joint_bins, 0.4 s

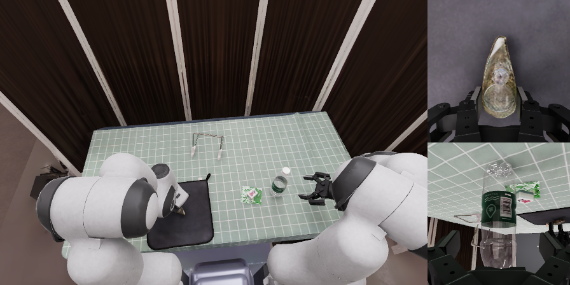R joints -13 3 -35 -152 59 107 -20, 338 -355 146, 38 78 -50, -90 44 1, 85. L joints 4 0 -10 -170 0 170 75, 314 211 37, -1 0 -100, -80 60 1, 35. Camera -85 20 1101, 57 0 -82, -2 -100 -2

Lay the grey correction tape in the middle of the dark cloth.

128 128 128 128 128 128 128 254 125 129 132 128 128 129 128 0
